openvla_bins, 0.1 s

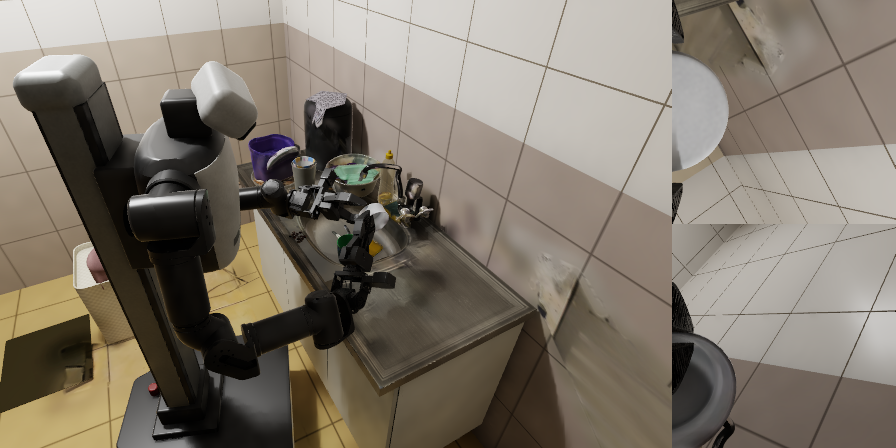R 92 -27 1170, 27 -89 38, 58 46 67, 5. L 109 -34 1218, 89 14 -44, -33 -48 -81, 92. Camera 936, 0 -80 -60

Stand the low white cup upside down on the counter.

128 128 127 129 128 128 0 128 129 127 128 129 128 143
